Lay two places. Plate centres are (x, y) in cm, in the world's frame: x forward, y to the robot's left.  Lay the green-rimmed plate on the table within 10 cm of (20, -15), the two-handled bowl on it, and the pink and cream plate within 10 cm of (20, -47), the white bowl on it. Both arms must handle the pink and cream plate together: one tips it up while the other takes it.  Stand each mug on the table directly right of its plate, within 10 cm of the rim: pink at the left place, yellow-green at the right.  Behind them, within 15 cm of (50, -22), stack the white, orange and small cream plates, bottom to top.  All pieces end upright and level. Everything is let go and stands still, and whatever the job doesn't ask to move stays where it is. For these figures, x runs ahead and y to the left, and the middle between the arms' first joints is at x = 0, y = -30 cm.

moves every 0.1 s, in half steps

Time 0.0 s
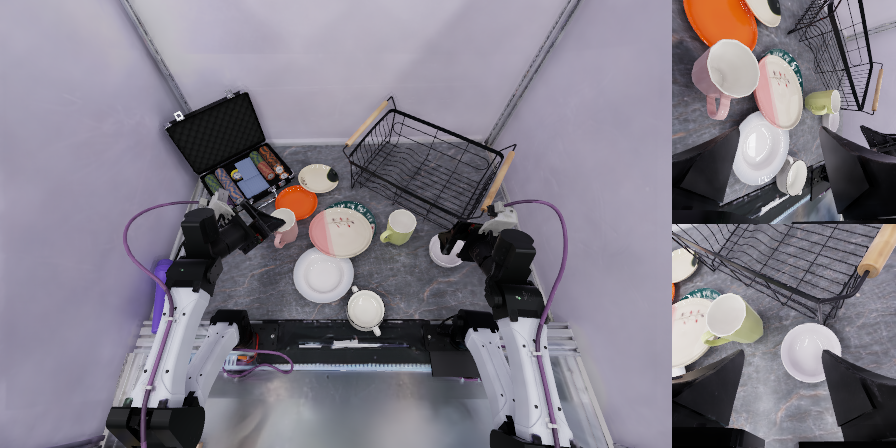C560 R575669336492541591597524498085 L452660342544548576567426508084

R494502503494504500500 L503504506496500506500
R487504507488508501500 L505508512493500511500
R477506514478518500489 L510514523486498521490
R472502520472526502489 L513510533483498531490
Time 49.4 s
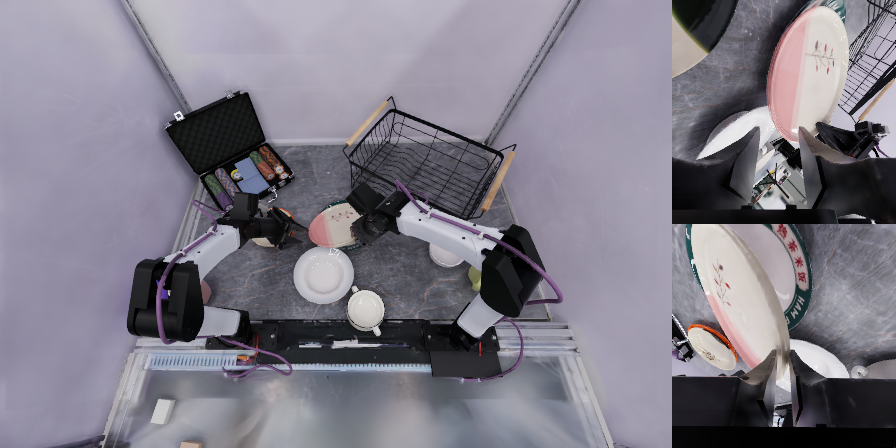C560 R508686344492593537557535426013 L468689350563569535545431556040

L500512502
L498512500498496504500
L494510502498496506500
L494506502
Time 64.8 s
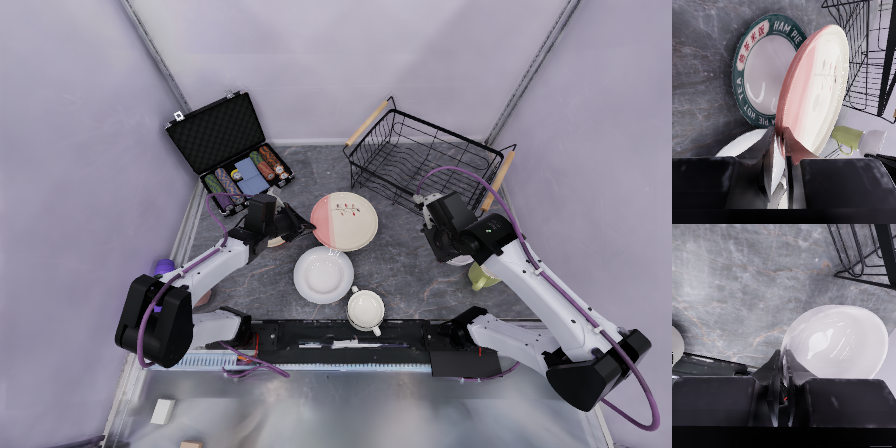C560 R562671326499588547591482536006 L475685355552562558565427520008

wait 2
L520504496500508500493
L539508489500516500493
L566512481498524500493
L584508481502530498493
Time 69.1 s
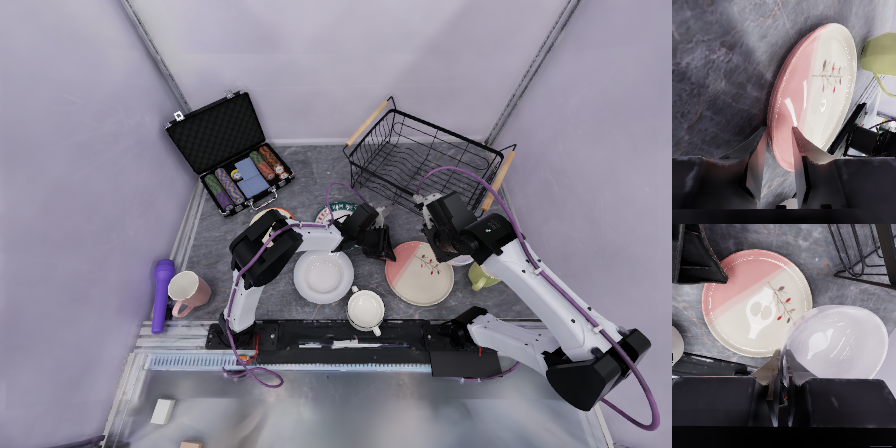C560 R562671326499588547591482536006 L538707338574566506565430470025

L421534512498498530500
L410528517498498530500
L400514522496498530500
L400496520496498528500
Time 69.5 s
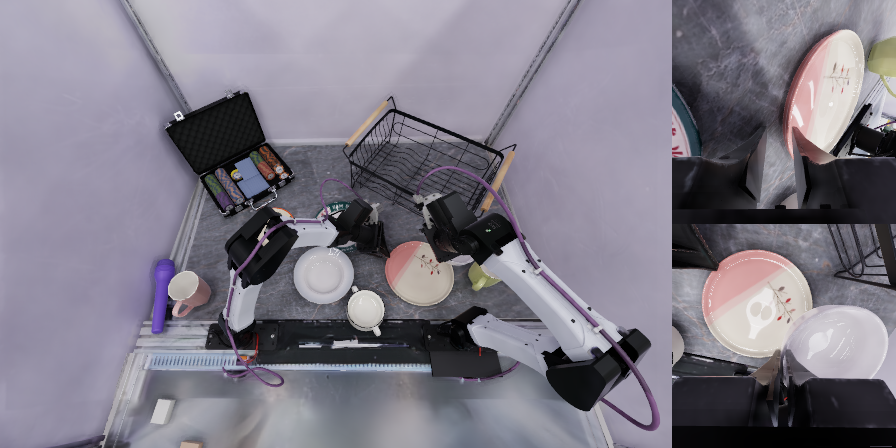C560 R562671326499588547591482536006 L532707342572569507568433471025

L405468508496500524500
L414440499495502518500
L407436480493498511500
L398444468491494509500
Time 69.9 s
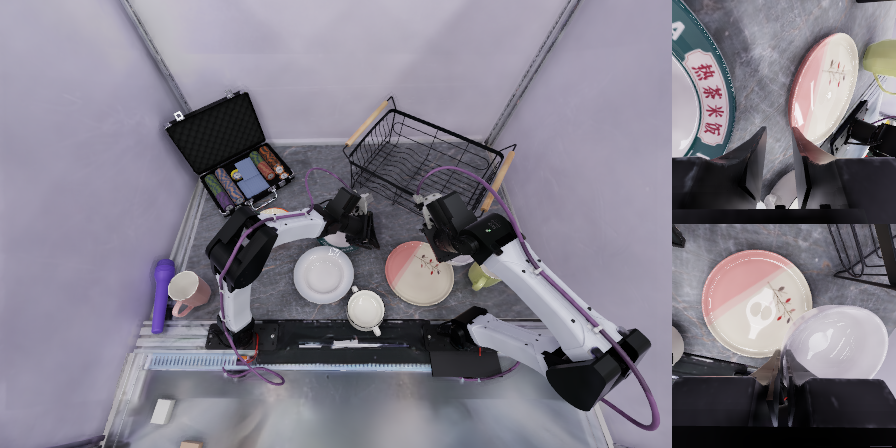C560 R562671326499588547591482536006 L523698345571570509569434472025

L389462457489490507500
L382484444485488509508
L384494444483488507508
L386496442481486506506
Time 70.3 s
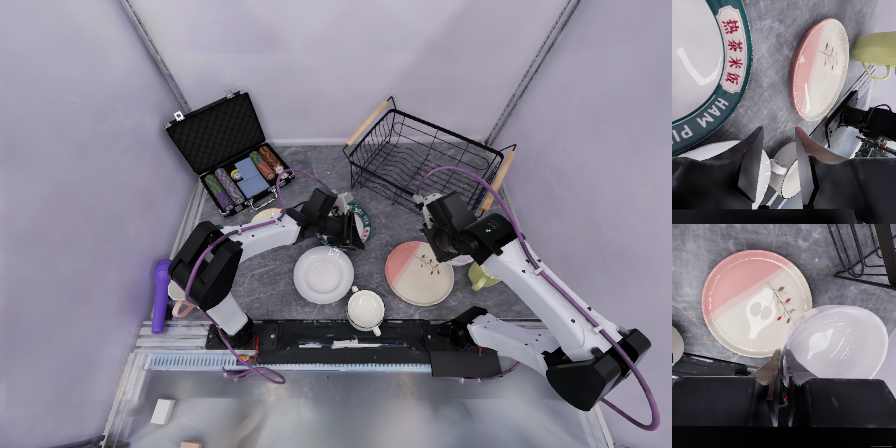C560 R562671326499588547591482536006 L509691340573567513568431476032

L413502455483488507500
L414506453482488505500
L410512448482488505500
L394518441478484502500
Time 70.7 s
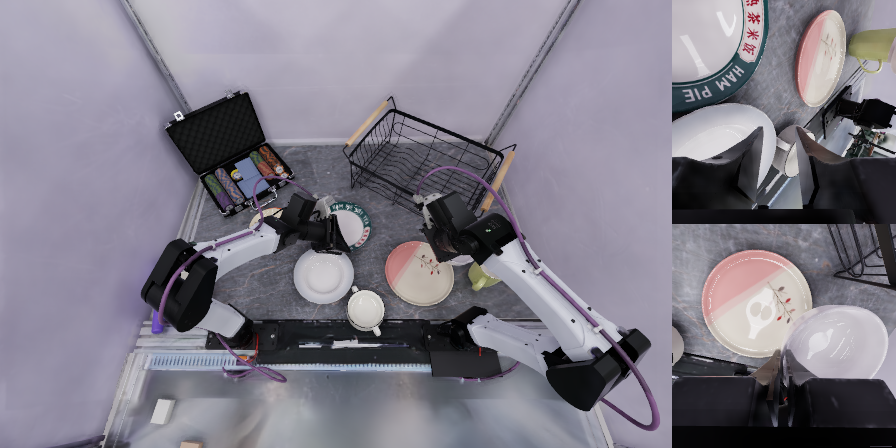C560 R562671326499588547591482536006 L499688336574565515567428482032

L414514453482488505500
L418514449482488503507
L416522443480490502507
L399532432476486502505
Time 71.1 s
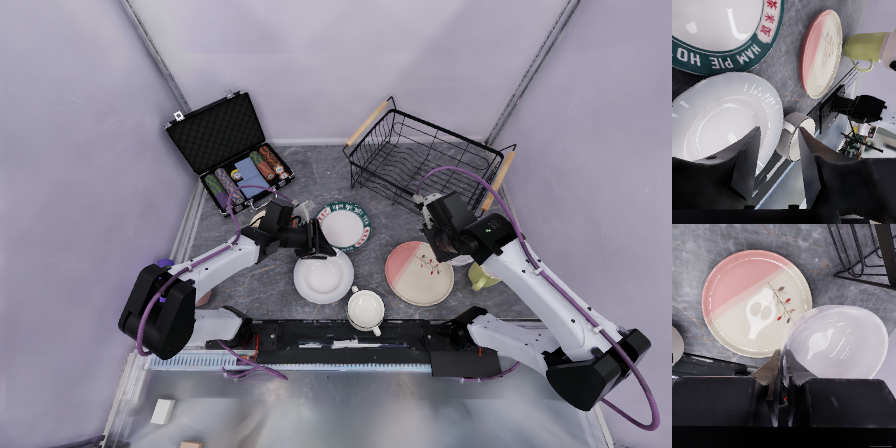C560 R562671326499588547591482536006 L488686332576562520564424489039

L418528443478490504500
L423526441480492500500
L421530437480494498500
L408538426476492496500
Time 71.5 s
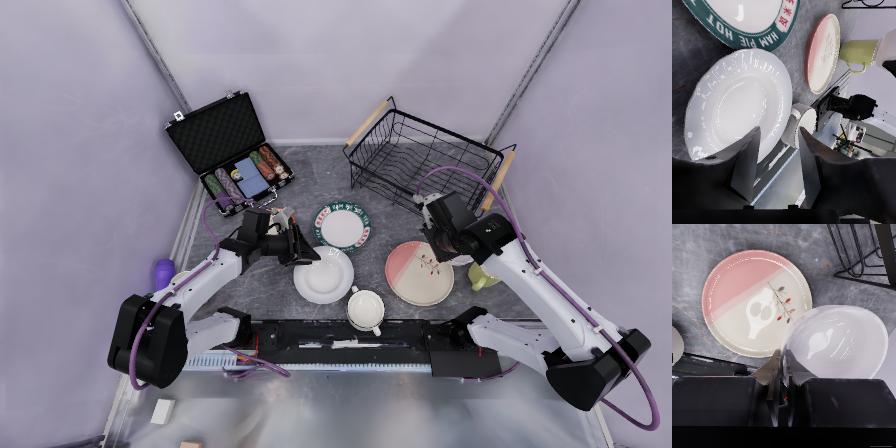C560 R562671326499588547591482536006 L476686329577559525561421497039

L408536428478492494500
L424534427481498492500
L440536427481502492500
L454532428481504492500
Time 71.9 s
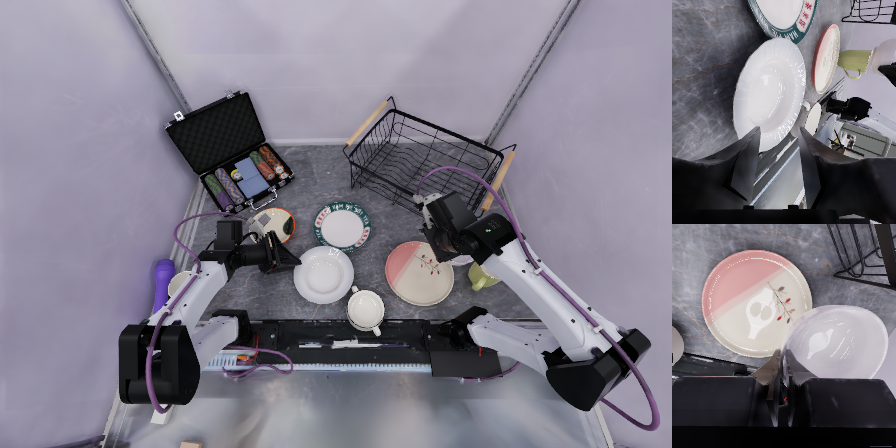C560 R562671326499588547591482536006 L464688327577555531558418502039

L467526433481506492500
L477522438483506493500
L483520442483506493500
L484520445483506493500
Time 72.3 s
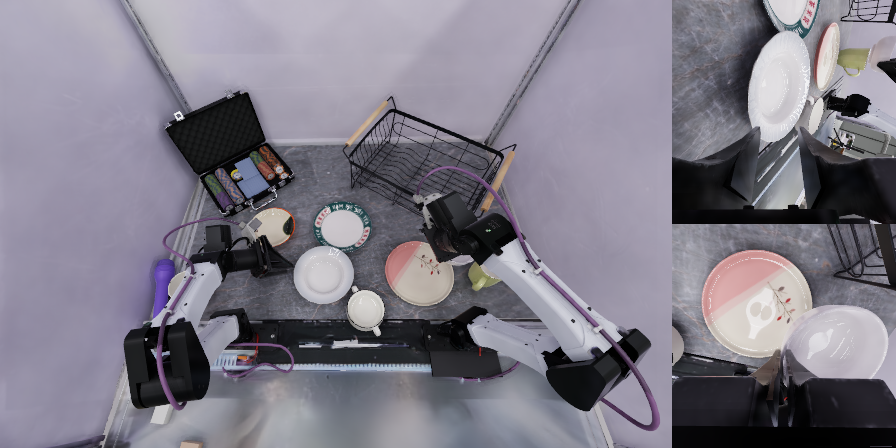C560 R562671326499588547591482536006 L459689325578553533556417501039

L486520447483504493500
L488520449481504492500
L490516449481504490500
L496514450481504490500
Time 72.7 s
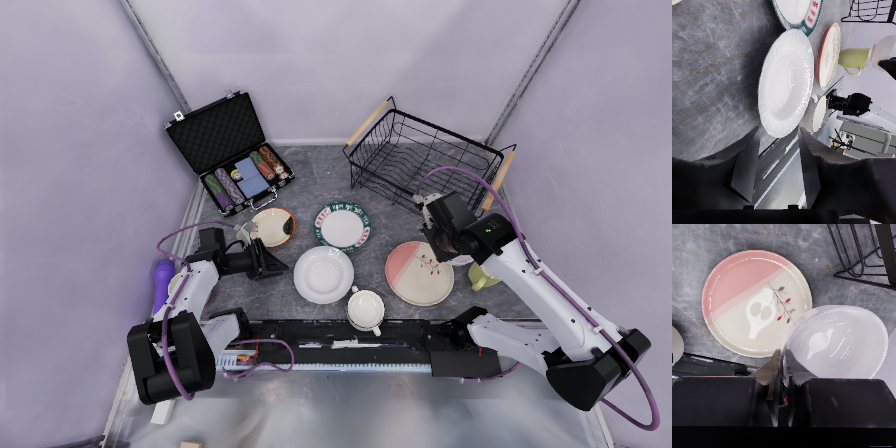C560 R562671326499588547591482536006 L455690324578552534555417501039

L502512452481504490500
L508508454483506493500
L510506457481506492500
L509508459479504492500
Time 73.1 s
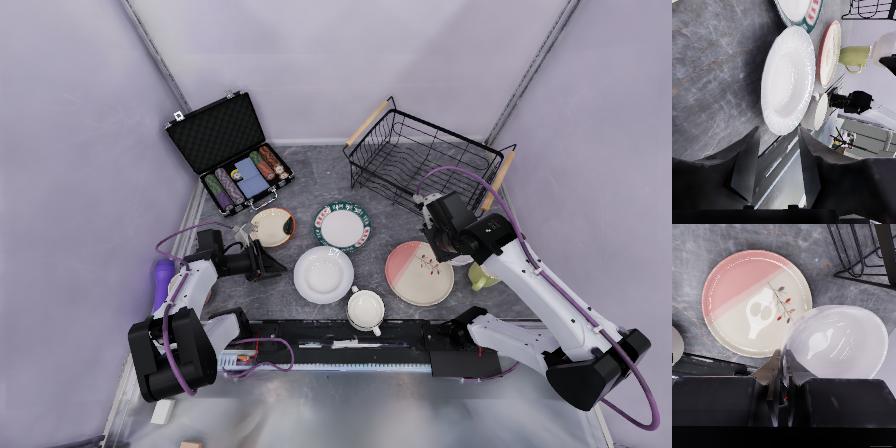C560 R562671326499588547591482536006 L455691323579552533555416500039

L509506459479502492500
L509506463479502492500
L507504466480502494500
L506502472484502495500
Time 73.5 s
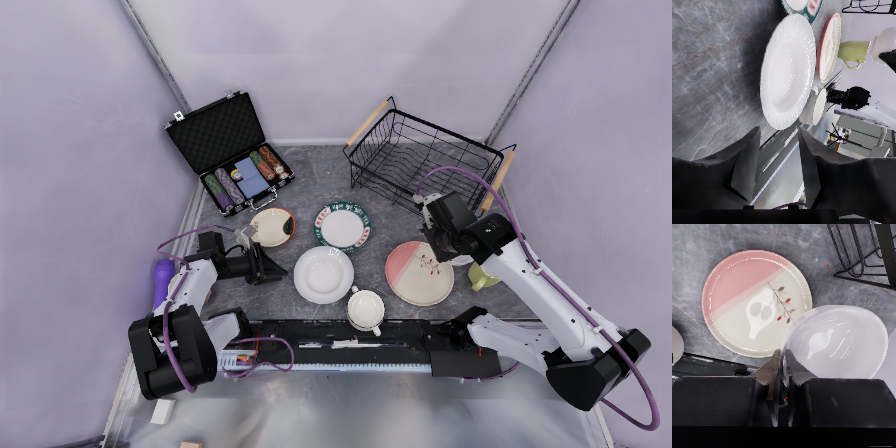C560 R562671326499588547591482536006 L455691320580552530553415503039

L506502480488500497500
L503500488492500497500
L502500494
hold
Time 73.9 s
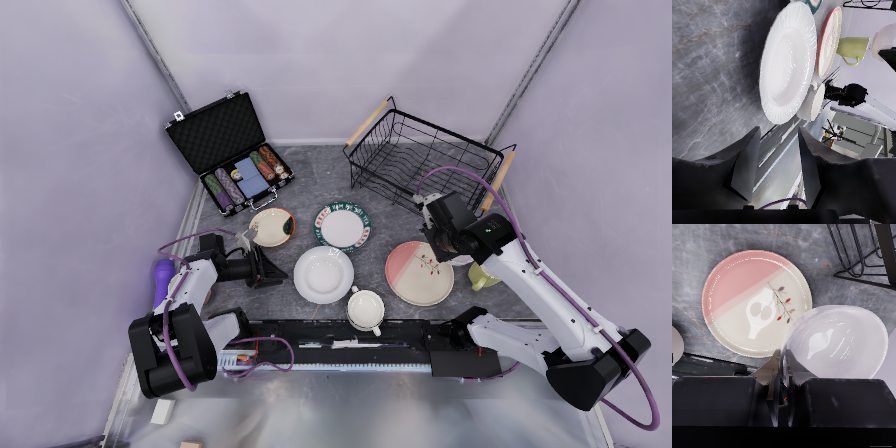C560 R562671326499588547591482536006 L456692318581552528552415506039

hold
hold
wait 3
R491514493500492500495 L508514505
R481526488500484500495 L515530507
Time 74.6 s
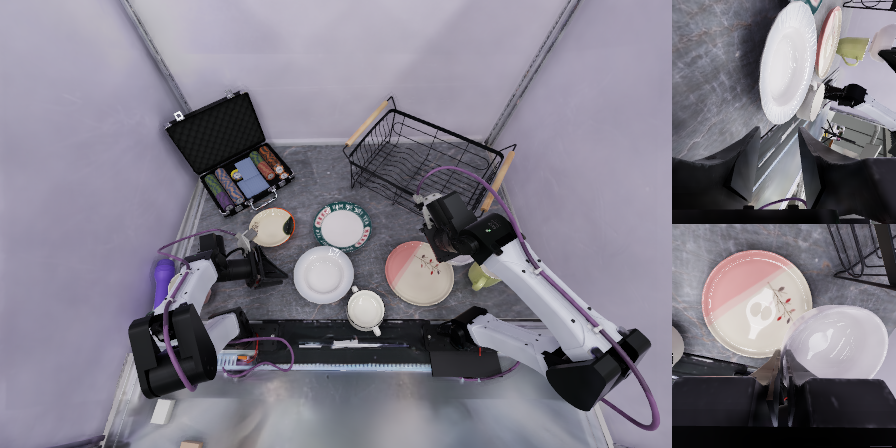C560 R562672326499588547591482537006 L456692318581552527552415507039

R464548477500470500495 L523540510
R453564466498458498495 L527544514
R460552473500464500495 L516530521
R456552476502462502495 L514522529506494502500
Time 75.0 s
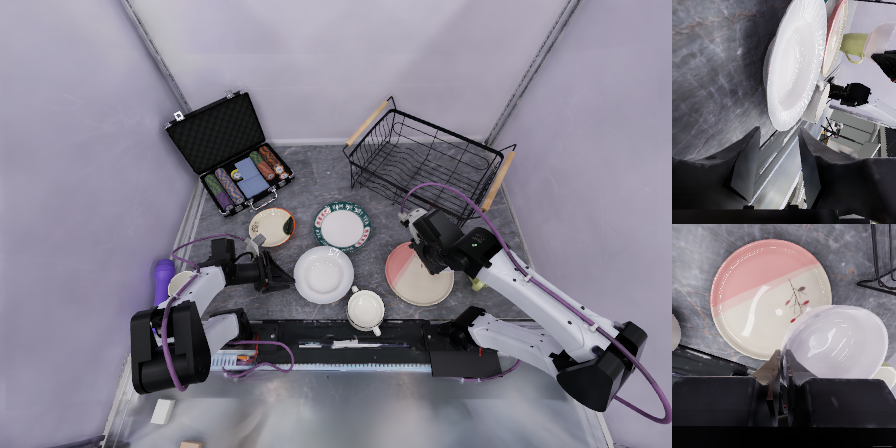C560 R557680322493589545584481551006 L460698317582551525550414509039

R452554476502460504495 L515518531508494503500
R454550476502462504495 L514516525506496504500
R454558474500462504495 L518520524504496504500
R454564478500464504495 L518520530505494506500
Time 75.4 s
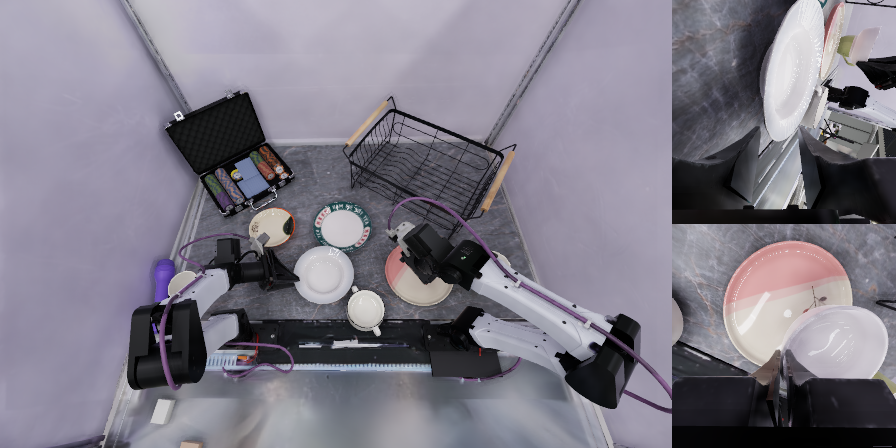C560 R552688319486589544575480563006 L464699318584549525549413508039

R461572481500470504495 L522526528505494506500
R471576486500478504495 L523528532505492508500
R480562496500488506495 L513520533507492509500
R484552501500490506495 L503514532509490509500
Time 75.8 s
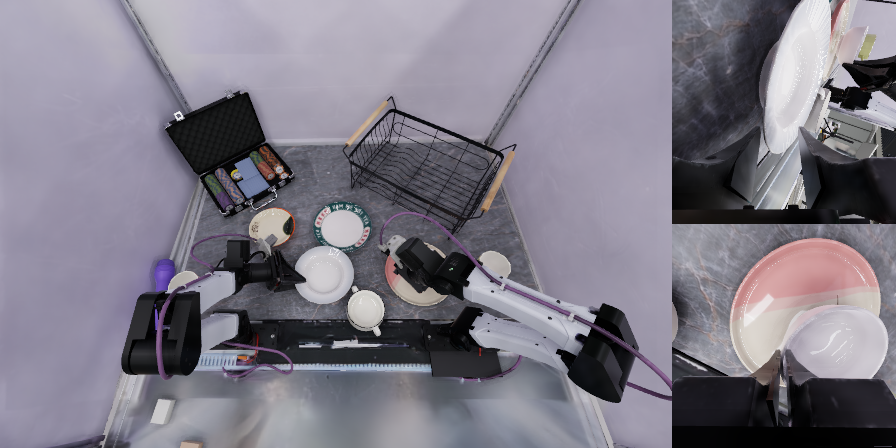C560 R550698317483589543569480569006 L468702318584549523549413509039

R484532499500492506495 L495508532509490509500
R486520497500492506495 L494508524509492509500
R491514493498492504495 L494510520507494509500
R495514488496492502495 L495510518507494509500
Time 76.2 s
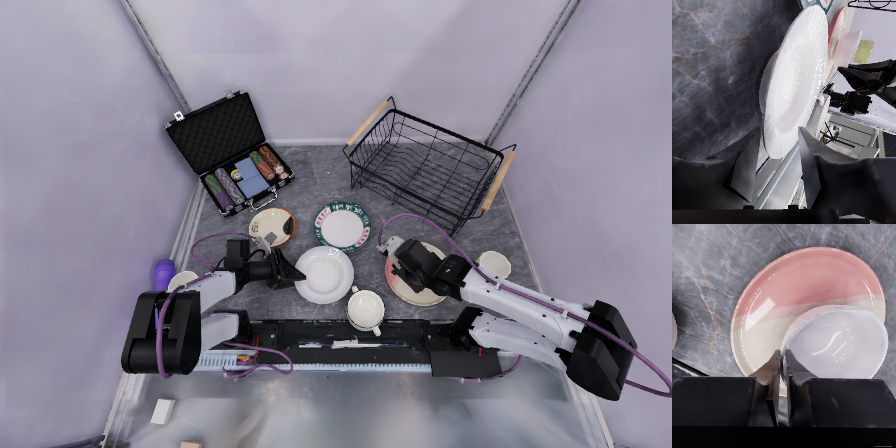C560 R548700318481588544569480569006 L467702320583549526549413508039

R497514486494492502495 L495508514505496506500
R499516484494492500495 L497506508503496506500
R499514484494492500495 L500504504502498504461
R499514486494494500495 L500502500500500502461
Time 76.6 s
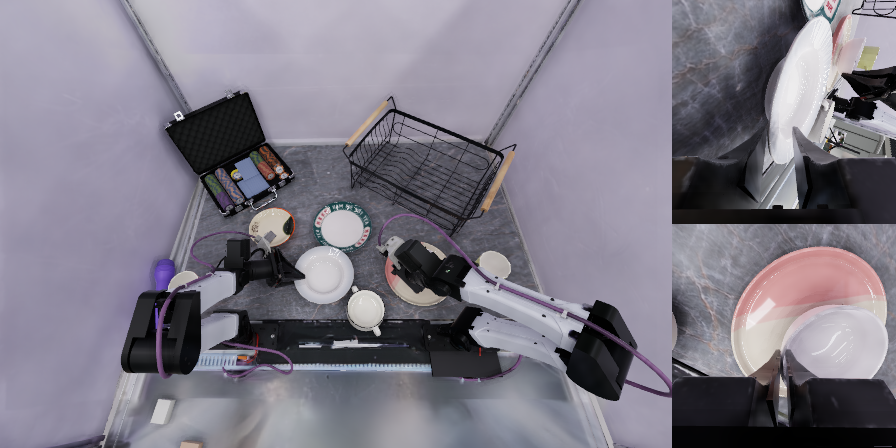C560 R548700318481588544569480570006 L467703322581551528551414508017

R499512486494494500495 L500500500500500500475
R499512486494494500495 L498502500500500502494
R499512488494494500495 L496504500502500502494
R499508490496494500495 L496504500500500502494
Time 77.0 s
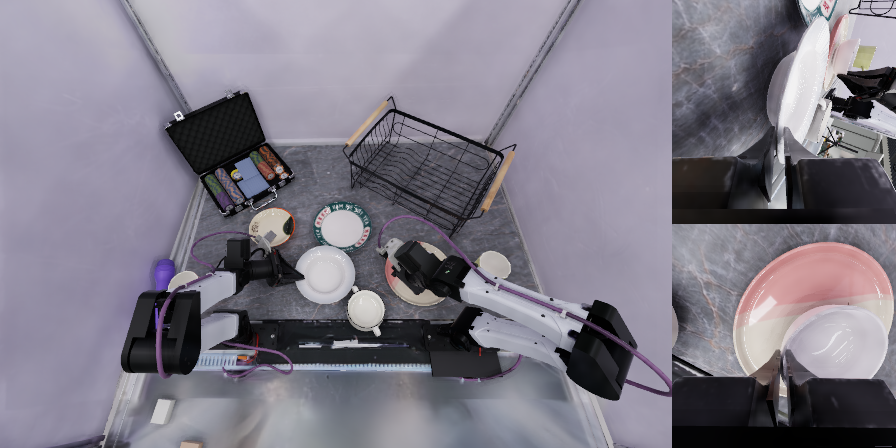C560 R548701317480589542568481571006 L467702322582550528550414508007

R499506492496496500527 L498504500
R499506492496498502527 L498504500
R501490492496500502524 L498484500502500494494
R503472492 L498466500503500486494
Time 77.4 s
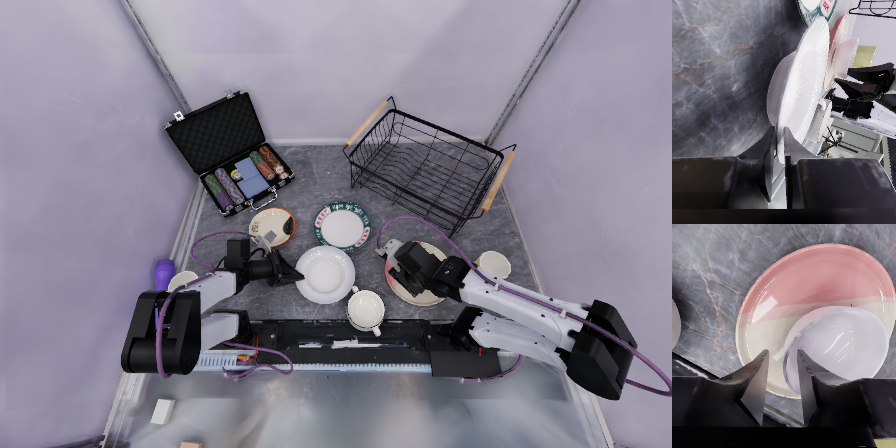C560 R548701317479589541567482572031 L467702322582550528550414507007

R502458494 L498436500504500480494
R502444496 L500412498502502476495
R502448496 L504404496502504474495
R507440493 L512388501502508472496
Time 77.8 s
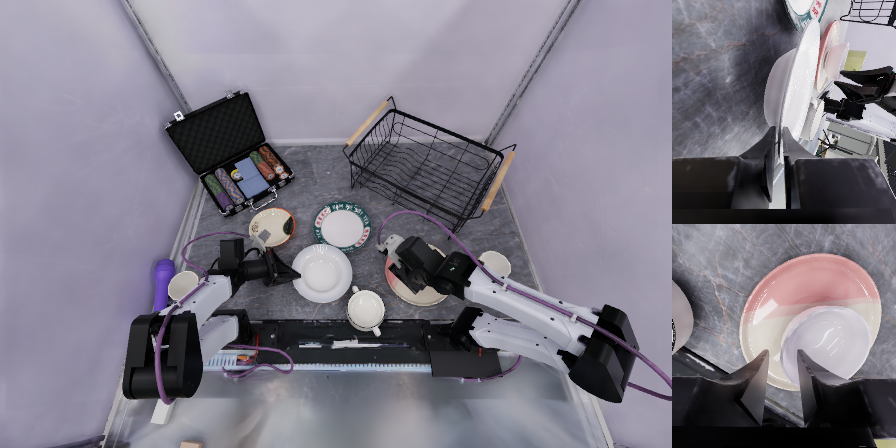C560 R547695317478588542567482572031 L465697322581549532549413509005

R511432489494500496500 L516378499502510472496
R504432496494510503500 L518394495500512472496
R496440504493520513500 L519414492500512474496
R493472507490534521500 L517436489500512474496
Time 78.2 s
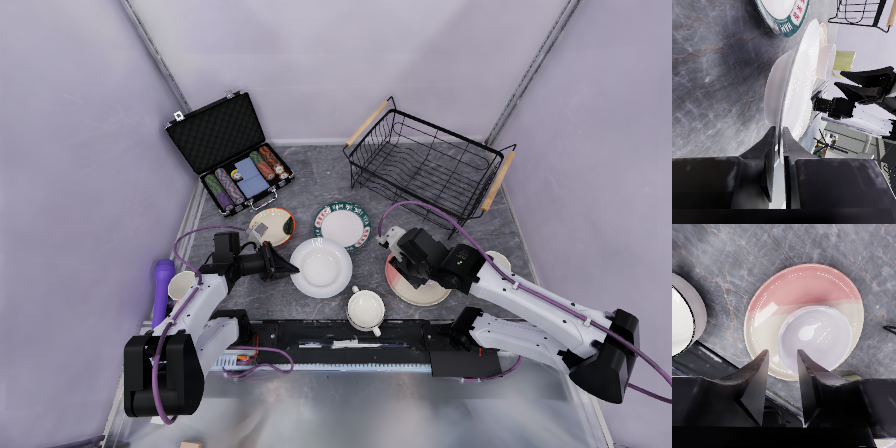C560 R545686318476587543568484571031 L465690323582548532548413508005

R489494511490544529500 L517444491500510474496
R480504518489550533500 L516442495504510474496
R472508524493552540500 L516440497504510474496
R468514527493552542500 L516442497506510476496
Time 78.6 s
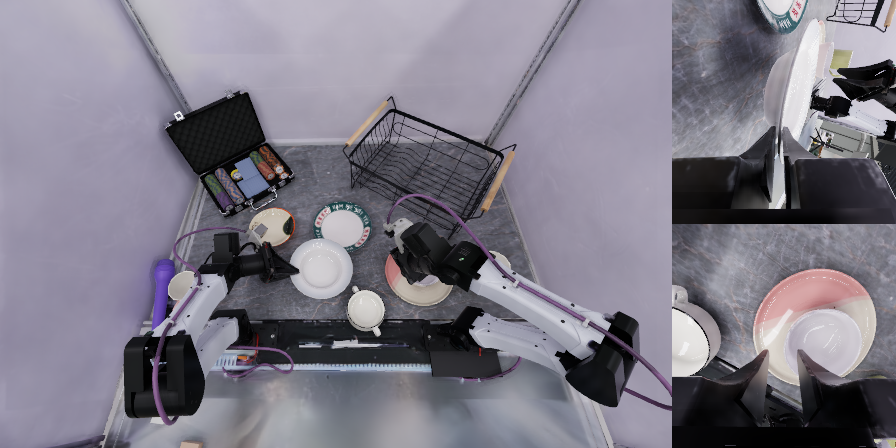C560 R543687320473585545582496557031 L465688322583546532546412509005

R467518529493554542500 L516448497506510478496
R465514533494554544500 L513462493503510482496
R463512535494554544500 L511476491501508486496
R465512535494554546500 L507486493501508490496
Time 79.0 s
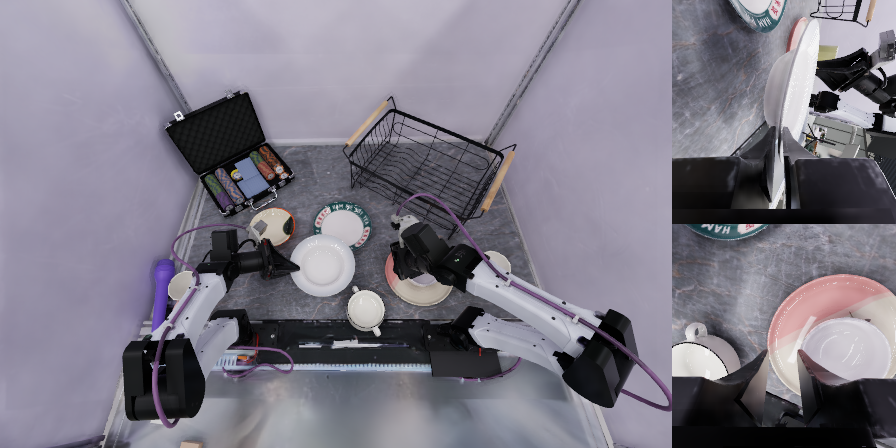C560 R539690323469581550592511538031 L467683322586540530540409507005

R465510537494556546500 L504492494500506494496
R465510539494556546500 L502496498
R465508541496556546500
R464508543496556546500 L500504500
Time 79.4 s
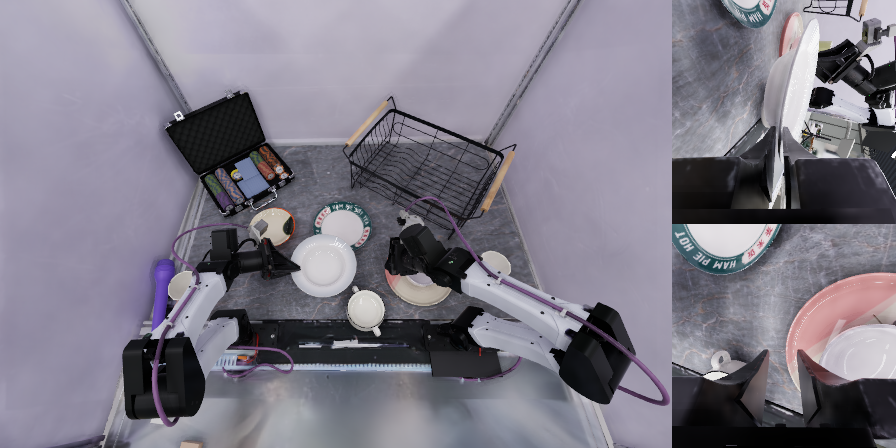C560 R534694326466577554594529518031 L467682322588538528538408506005

R466506543496556546500 L500506500
R468506546498558544500 L500504500
R470504548498558544500 L500504500
R470504548500558544500 L500504500
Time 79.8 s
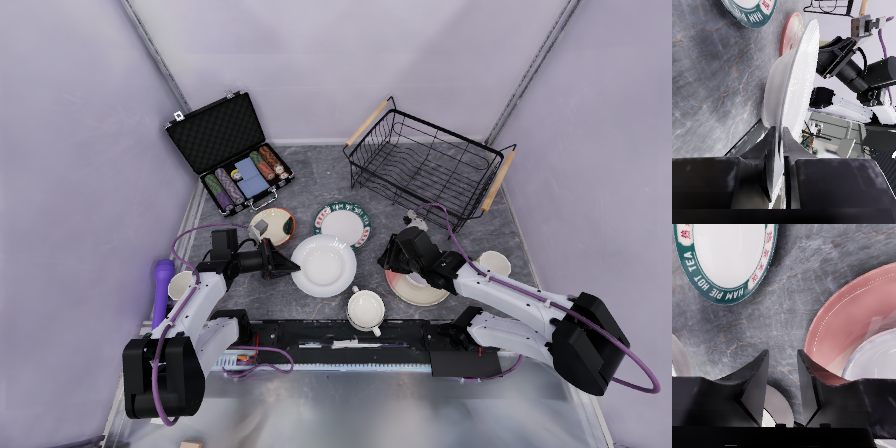C560 R529697330466573560589545495031 L467682322588538528538408506005

R470502548500558544500 L500504500
R468500548502558544500 L498504502
R470498548502556544500 L498504502
R478494542503546534500 L498504502
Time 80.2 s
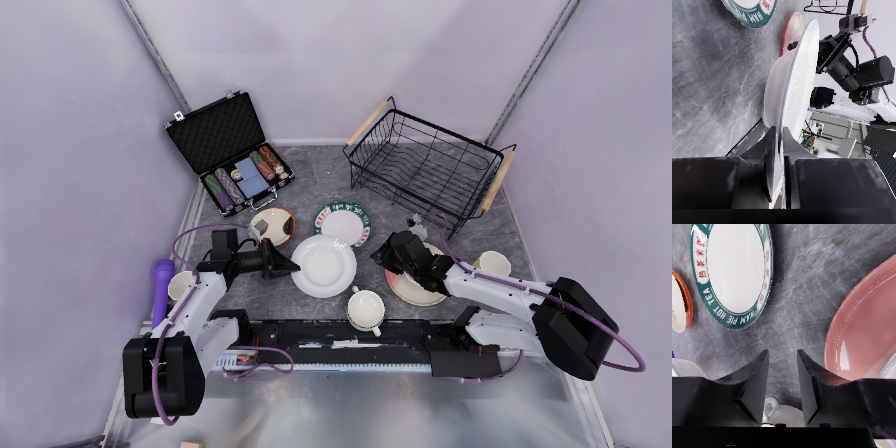C560 R524700334469568566577559476031 L467682322588538528538408506005

R485490539503542532500
R487486537504538528500
R489492531504534526500
R492496527502532522500
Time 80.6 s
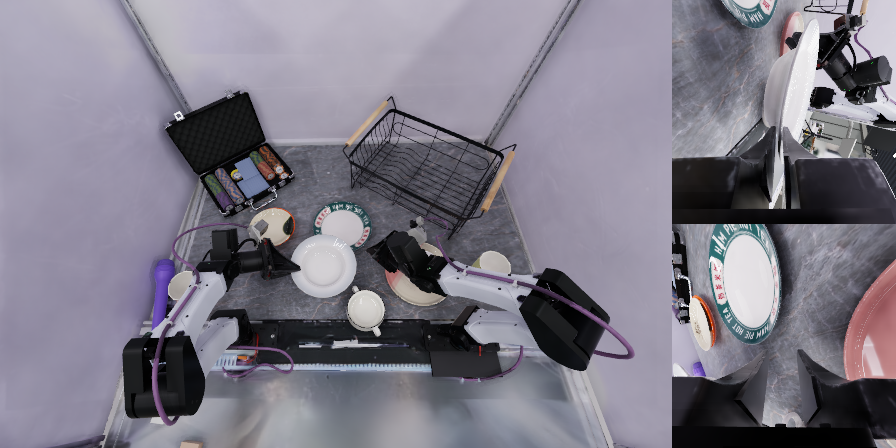C560 R521700338470564571566567467031 L467682322588538528538408505005

R494498528502530520500
R494494528504530520500
R496494526505528518500
R500494520503522514500
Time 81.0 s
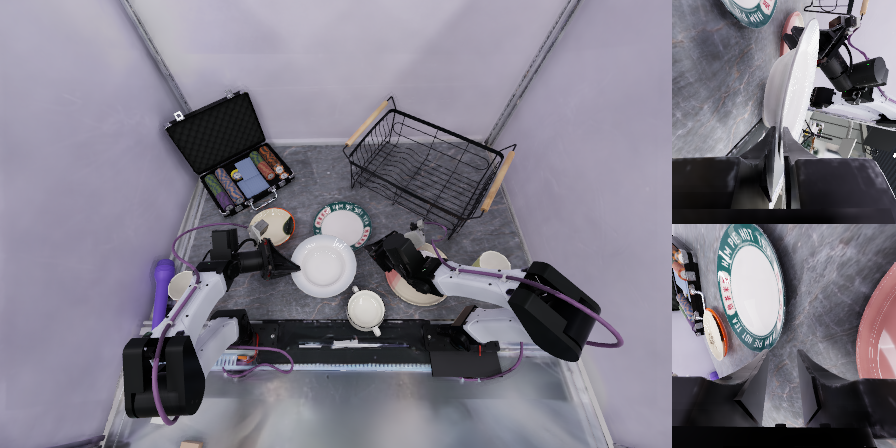C560 R519700340472562574558572462031 L467682322588538528538408506005

R505494516503518510500
R507496513502514506500
R507498511502512504500
R507500509500510502500
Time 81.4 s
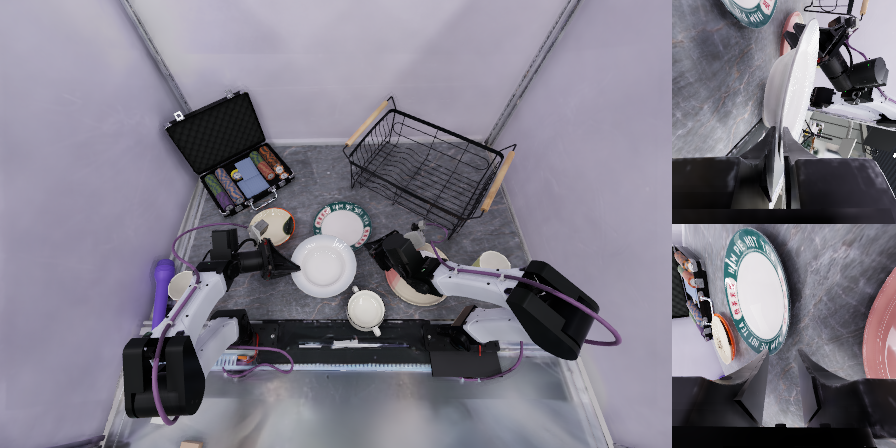C560 R519699341473560575554574460031 L467682322588538528538408506005

R507500507500508500500
R506500504
R504500502
hold
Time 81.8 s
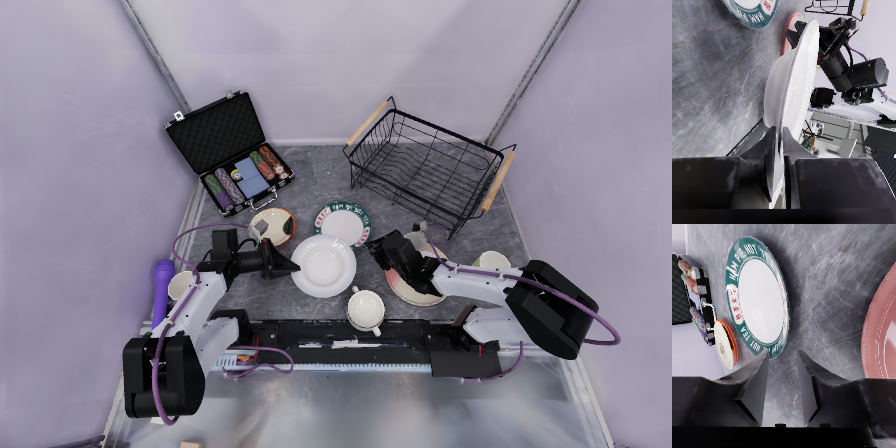C560 R519699342476560576552574458031 L467682322588538528538408506005

hold
hold
R497514512 L499496512500490500496
R494526524 L498494526500482498496
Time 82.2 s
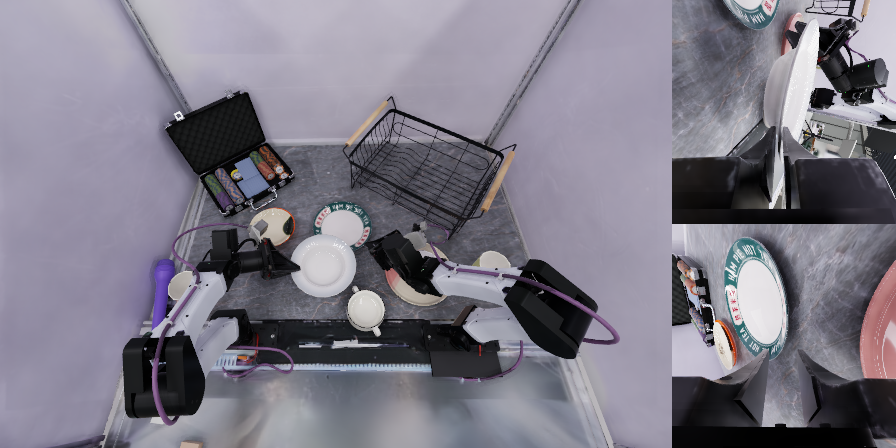C560 R519701342476561576553573458031 L467682322587539529539408507005

R491534537 L496488550500468498496
R484528547 L494484568502456498496
R476508552507496507500 L491484580500448496496
R464494553509494509500 L491484590498442496496
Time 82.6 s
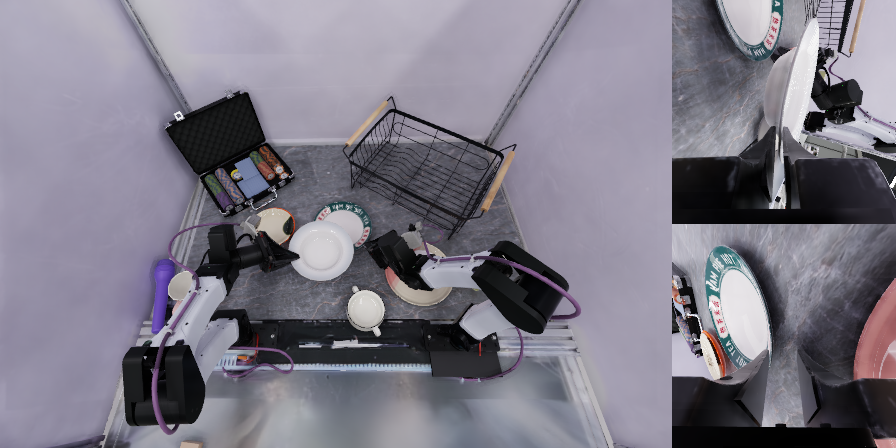C560 R519708347479562575553572455031 L466680331581539545537408513005

R463496541506492504500 L490480596500438494496
R465498533504492502500 L488478599502436494496
R476500522502494500500 L485476603504432494496
R487500513500494500500 L481476607504430494496
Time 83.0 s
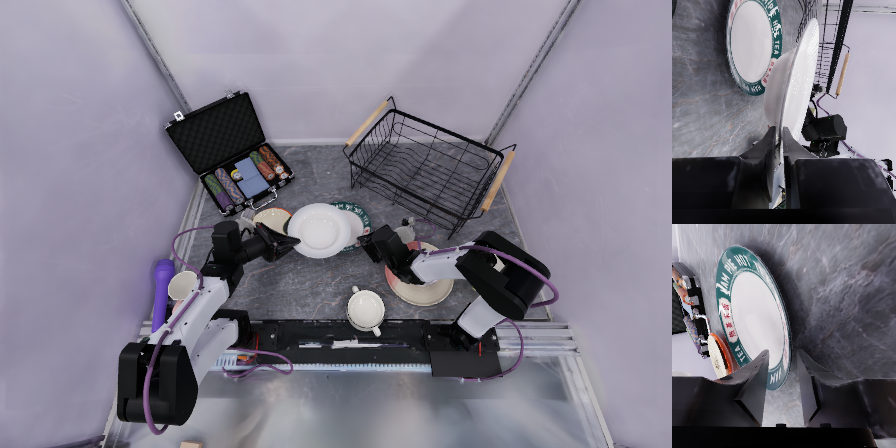C560 R514708351477560577552574458031 L466679342567541562532409525005

R494500505498494500500 L479472611508428495496
R496500504498494500500 L475462614510428495496
R496500504498494498500 L472448618516426495496
R496500504498494498500 L470430622523426494496
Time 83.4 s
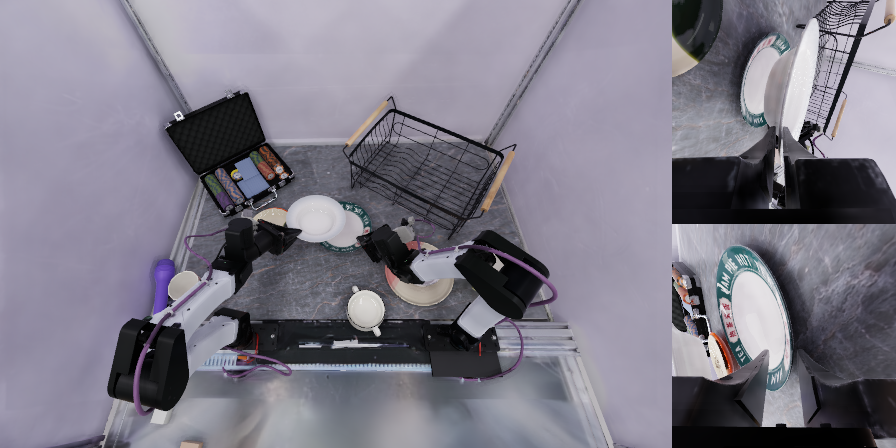C560 R514708351476560576552574458031 L464683352548548573527413540005

L472418616529434494496
L471414604531440492496
R500500500500498500469 L475420580531454492496
R502500500500500500469 L479424558529468490496
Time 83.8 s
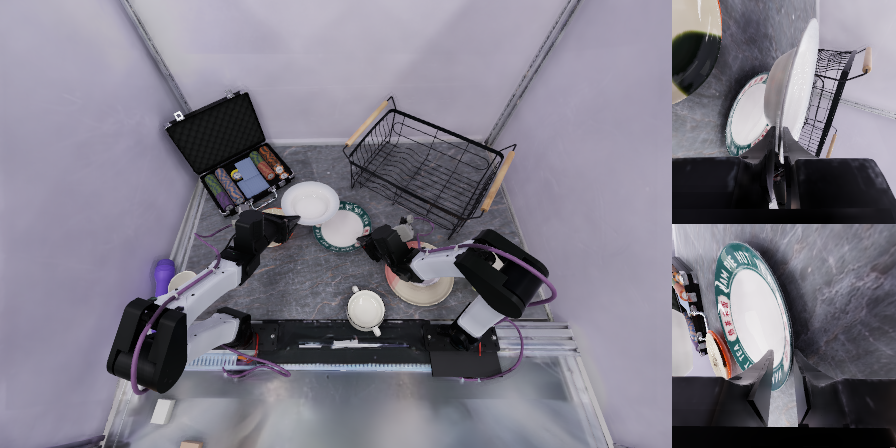C560 R513708352475561576553574458013 L462681362530549582521413544005

R500498500500500500479 L484428543529478490496
R502500498500500500495 L491430537529484490496
R502500498500500500495 L493430536529486490496
R502500498500500500495 L495430534529486490496
